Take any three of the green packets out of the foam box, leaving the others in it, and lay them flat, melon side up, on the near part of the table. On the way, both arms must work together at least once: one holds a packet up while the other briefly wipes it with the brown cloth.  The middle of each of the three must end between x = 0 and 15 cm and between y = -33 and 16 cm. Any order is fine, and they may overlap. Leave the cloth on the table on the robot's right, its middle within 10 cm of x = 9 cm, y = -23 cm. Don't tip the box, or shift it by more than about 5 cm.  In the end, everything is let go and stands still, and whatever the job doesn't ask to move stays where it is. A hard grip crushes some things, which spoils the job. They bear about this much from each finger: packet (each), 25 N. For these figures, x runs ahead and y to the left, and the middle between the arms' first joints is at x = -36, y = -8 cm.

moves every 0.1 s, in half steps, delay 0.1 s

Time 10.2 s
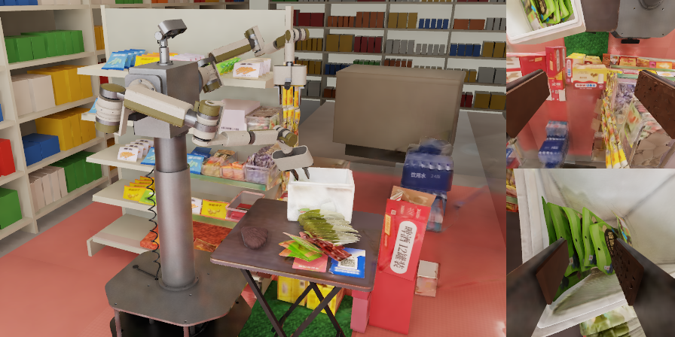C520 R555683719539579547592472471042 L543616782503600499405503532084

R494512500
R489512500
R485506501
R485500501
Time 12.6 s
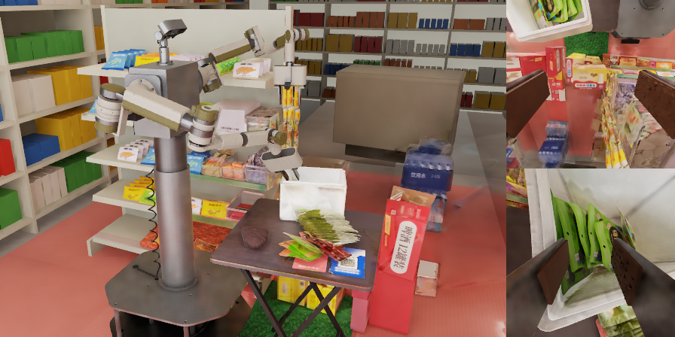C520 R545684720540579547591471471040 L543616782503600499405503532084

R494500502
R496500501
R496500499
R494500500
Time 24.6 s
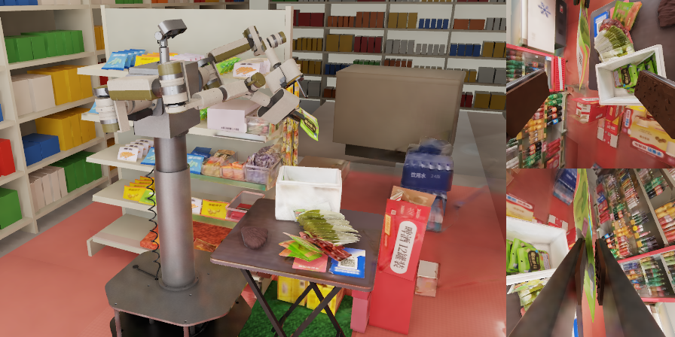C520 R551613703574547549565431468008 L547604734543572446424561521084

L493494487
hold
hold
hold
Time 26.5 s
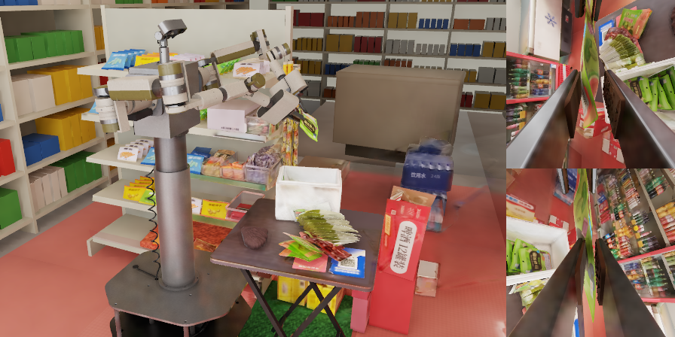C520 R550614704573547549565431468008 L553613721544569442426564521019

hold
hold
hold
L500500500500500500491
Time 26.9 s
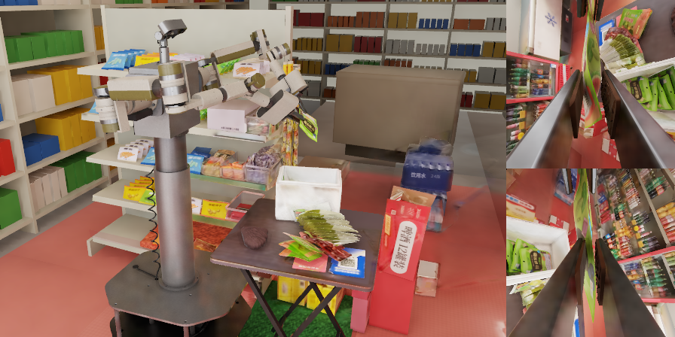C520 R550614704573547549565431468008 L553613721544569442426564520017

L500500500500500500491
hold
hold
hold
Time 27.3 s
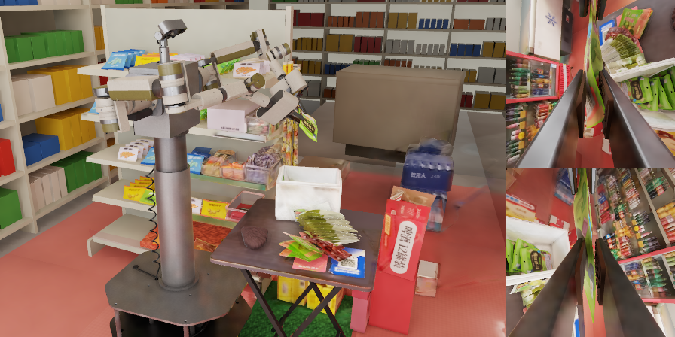C520 R550614704573547549566431469008 L554613721544569442426564520011

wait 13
R500500500500500500528
R500502500500500500528
R500502500500500500509
hold
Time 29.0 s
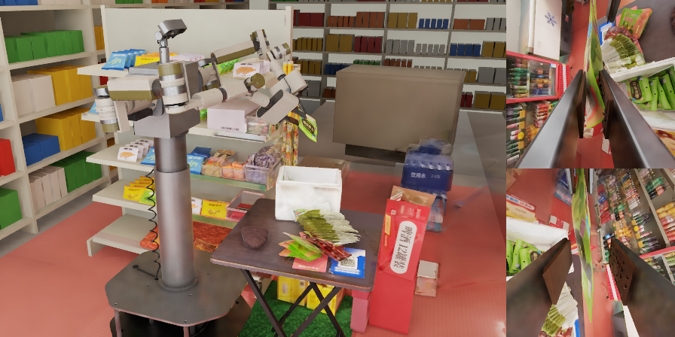C520 R550614704573547549565431468036 L553613722544569442426564520011

hold
hold
R471478485500500500516
R443458469500500500516
R435450466500500500520
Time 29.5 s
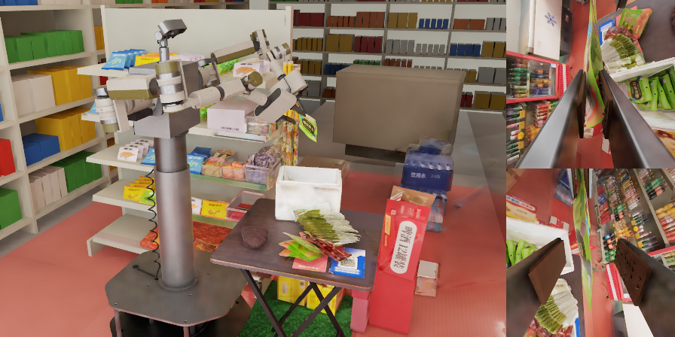C520 R546611702573547550565431468050 L553613722544569442426564520010

R436448463500500500516
R436448463499500498520
R438450463499502498516
R465470478
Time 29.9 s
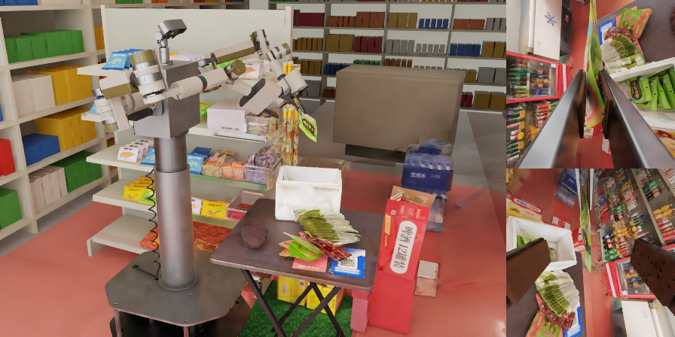C520 R532601695573547550565431468082 L553613722544569442426564520010

R494490494
hold
hold
R507516491497500503500
R524558470491504512500
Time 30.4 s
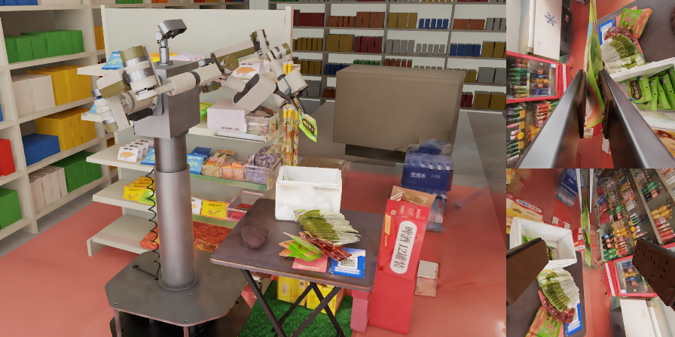C520 R529598693573547549565431469084 L553613722544569442426564520010

R539616444482508521500
R538672427473508533500
R519718417469506543500
R487746415466498552500
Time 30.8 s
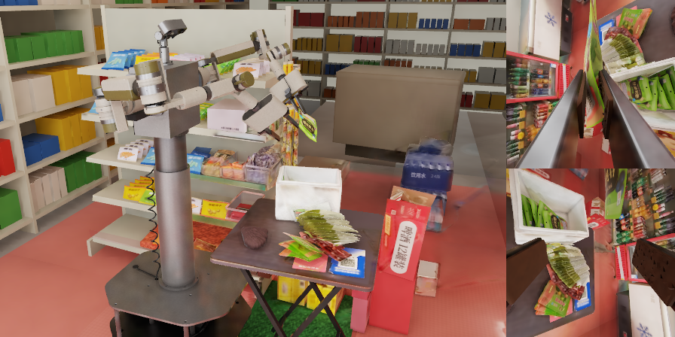C520 R536627679565568535576440477084 L553613722544569442426564520010

R449760421468492560500
R413750435475488560500
R391724449480484558500
R385682464486482551500
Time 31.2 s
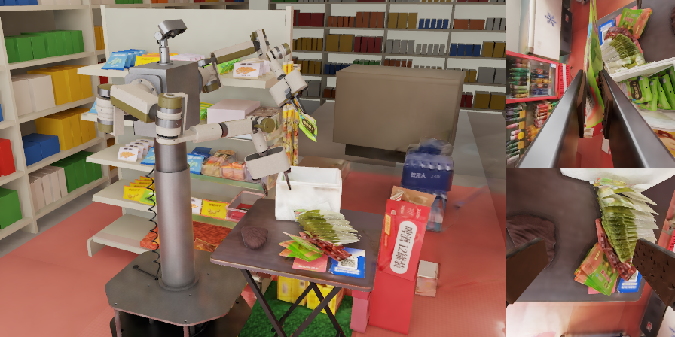C520 R523680662527594519596474494084 L553613722544569442426564520010

R399630478491484541500
R435574491496490525500
R477528500499498509500
R496506499
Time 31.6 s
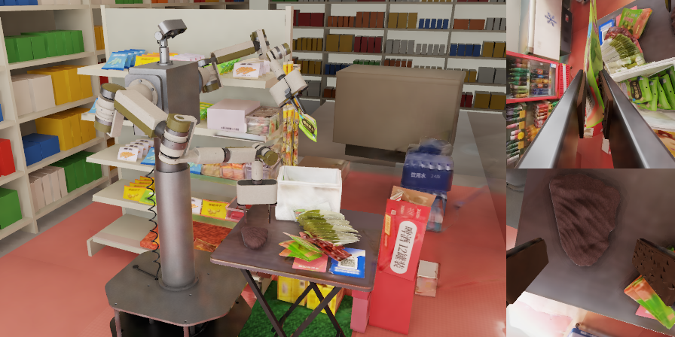C520 R506705657500599514600499505084 L553613722544569442426564520010

hold
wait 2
R502524499496494499500
R499574498484482497500
R496606499478474497500
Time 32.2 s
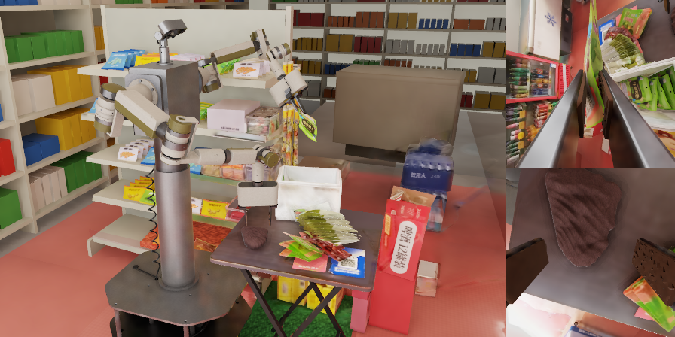C520 R507709657500599510600499509084 L553613722544569442426564520010

R492586507483478500500
R492536507494492500500
R496506506
hold
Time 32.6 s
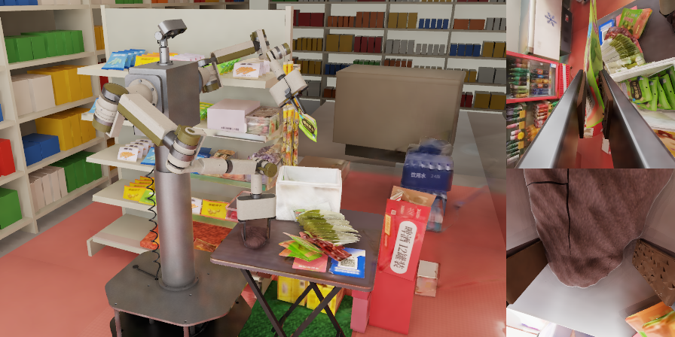C520 R505722657500600501598500521084 L553613722544569442426564520010

hold
hold
R500504500 L500500500506508492500
R500506500 L500500500510516486500
R500506500 L500500500510516486500
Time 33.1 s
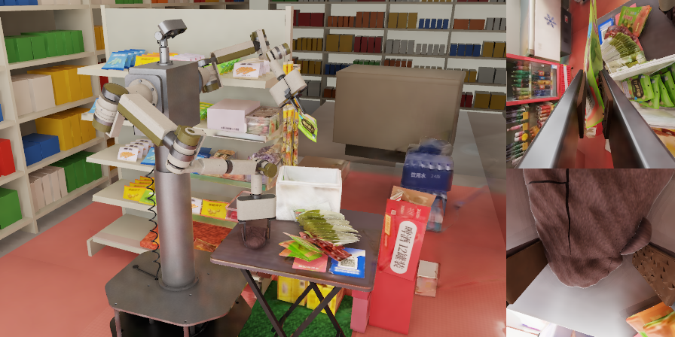C520 R505723657500600501598500520084 L553613722544569442429566525010

R500506500 L500500500509514488500
R498506501 L500500500509512490500
R498504501 L501498502509512488500
R500504500 L500498500507514489500
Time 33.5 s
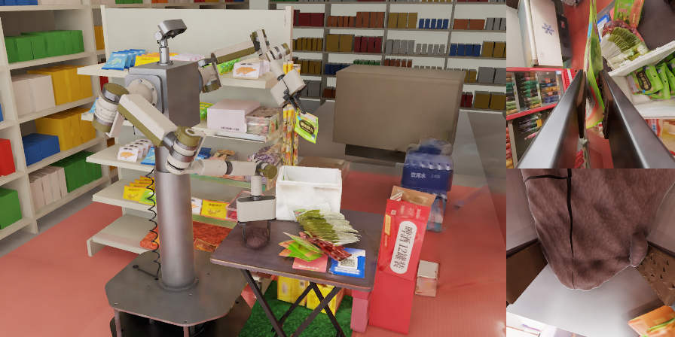C520 R505724657500600500598500520084 L553613722544569443439570538010

R500506500 L500500500507512489500
R500504500 L500500500507508491500
R500504500499500503492 L500500500511516488500
R500506500498500501492 L500502500515524482500
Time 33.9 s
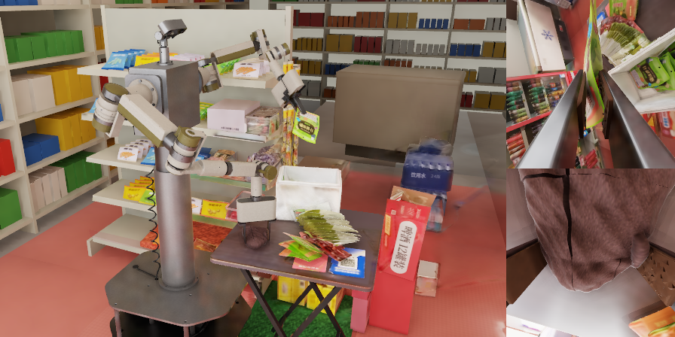C520 R505725657500600500598500520083 L553614722544569443449572548010

R501506502500500500495 L502500499514524480500
R498504501 L500500500514524480500
R499506498 L501500502516522479500
R499504498500500500506 L500500500509512488500
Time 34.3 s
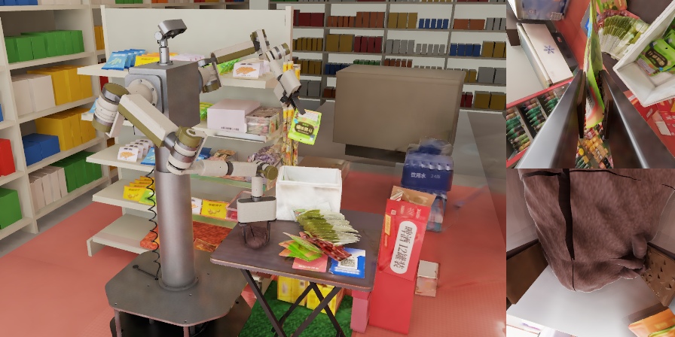C520 R505725657499600500598501521081 L553614721544569442471571564010

R500500500 L500500500500500500500
L500500500500500500500
R497492499
R497482497
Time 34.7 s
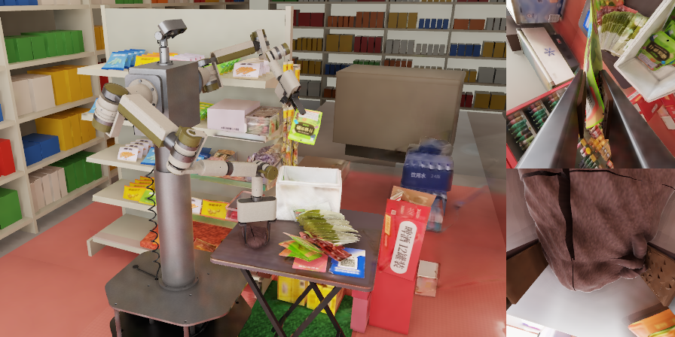C520 R505725657499600500598501521081 L553614722544569443475571566010

R499478498
R501488497
hold
hold
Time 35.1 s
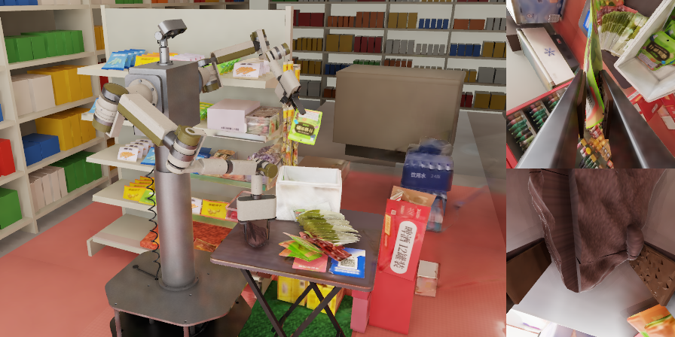C520 R505723657500600500598500520078 L553614722544569443475571566010

hold
hold
hold
hold
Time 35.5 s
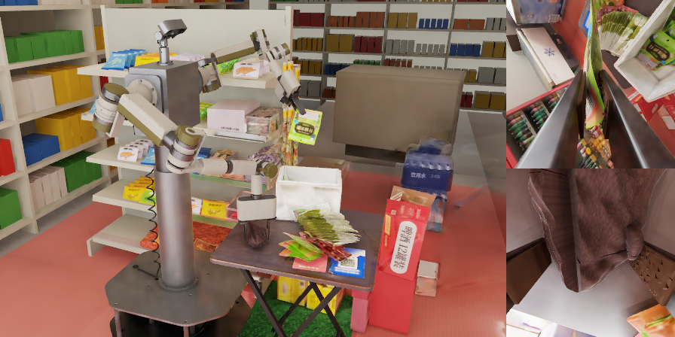C520 R505723657500600500598500520078 L553614722544569443475571566010

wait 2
R500500500500500500490 L500500500506510492500
L500500500512518485500
R500500500500500500460 L500500500514520485500
R500500500500500500460 L500500500513520483500
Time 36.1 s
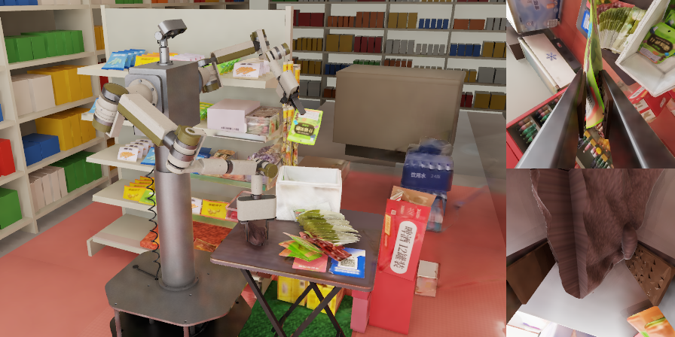C520 R505723657500600500598500520059 L553614722544569443487568572010

R500500500500500500473 L500500500511520483500
R500500500500500500486 L500500500511520483500
R500500500500500500492 L501500502507510491500
R500500500500500500493
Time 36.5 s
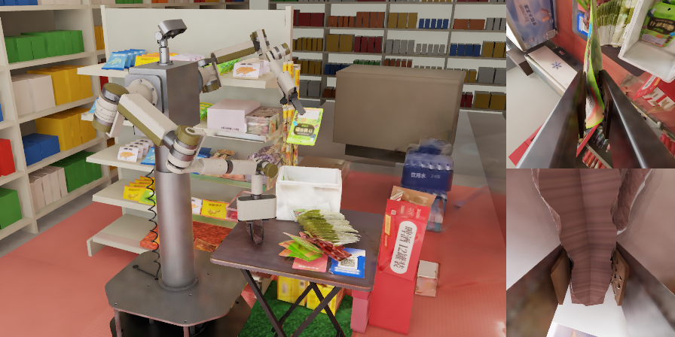C520 R505723657500600500598500520029 L553613721544569442506562579010

R500500500500500500493
hold
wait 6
R500464500500500500504
R500428500
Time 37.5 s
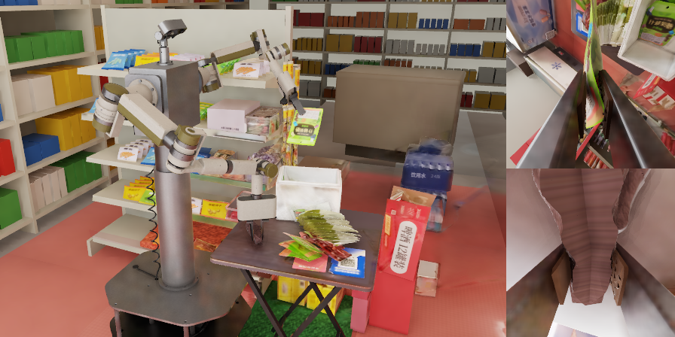C520 R505721657499600500598501520028 L553614722544569443507561579010

R511416500504502499500
R518416502508502499500
R536414504515506499500
R549412508522510501500
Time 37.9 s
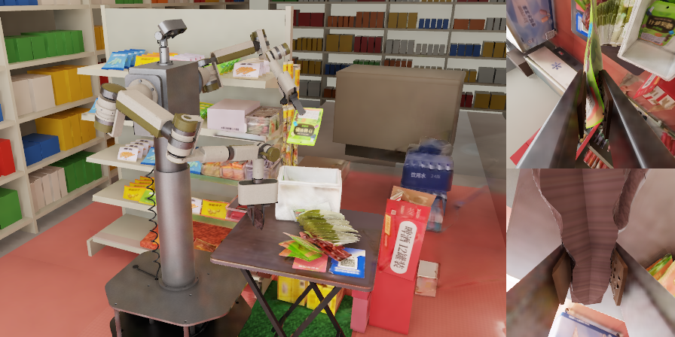C520 R507704658499600505598500519027 L553614722544569443507561579010

R561412510528512501500
R567410510532514499500
R567412510530514500500
R568412512530512500500
